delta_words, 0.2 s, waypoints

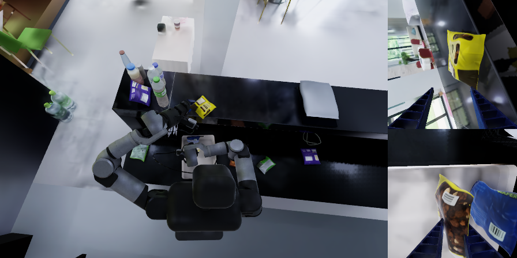R 2 1185 292, -4 94 33, -4 -33 94, 29. L 3 793 445, 62 50 60, -36 86 -35, 61. Camera 1281, 1 93 36, 100 -1 0

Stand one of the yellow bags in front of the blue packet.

R left 1 down 4 tipaway 0 close 2 L right 1 up 1 away 1 open 1
